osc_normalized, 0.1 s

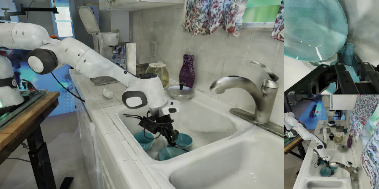R 826 -177 -148, 33 1 -94, -49 85 -17, 20. Camera 675 -878 367, 2 93 -36, 100 -2 0

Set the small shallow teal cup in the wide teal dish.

[0.000, 0.000, 0.000, -0.002, -0.006, -0.004, 1.00]
